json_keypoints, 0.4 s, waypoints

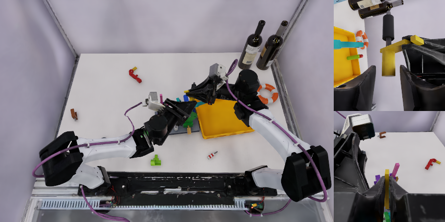R 280 -51 305, 16 99 0, 98 -16 8, 6. L 252 -57 264, 86 -51 -3, -11 -25 96, 32. Camera -170 12 970, 49 3 -87, 1 -100 -3
{"right": {"points": [260.5, -168.9, 305.3, 267.1, -48.4, 304.3, 292.4, -52.6, 306.3]}, "left": {"points": [149.3, 4.6, 267.6, 249.3, -63.4, 288.8, 255.1, -50.5, 238.9]}}

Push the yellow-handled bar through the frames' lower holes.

{"right": {"points": [260.3, -168.8, 305.3, 269.8, -48.7, 304.6, 289.4, -51.9, 306.2]}, "left": {"points": [149.5, 4.7, 269.4, 249.6, -62.7, 289.9, 255.2, -51.1, 243.3]}}
